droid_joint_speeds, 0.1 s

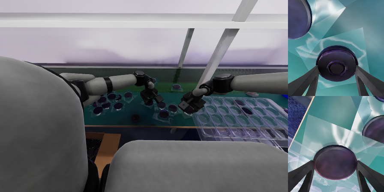R joints -73 65 -88 -112 -13 6 -60, 408 -210 71, 1 -1 -100, 82 57 0, 62. L joints -53 29 -64 -92 -32 2 -79, 504 34 35, 0 1 -100, -64 77 1, 54. Torso joints 539. Base. Camera 62 62 527, 70 1 -71, 1 -100 0

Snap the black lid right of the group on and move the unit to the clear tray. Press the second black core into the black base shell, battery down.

[0.00, 0.00, 0.00, 0.00, 0.00, 0.00, 0.00, 0.39, 0.01, -0.02, -0.01, 0.02, -0.02, -0.01, 0.01, 0.52, 0.000, 0.000, 0.000, 0.00]
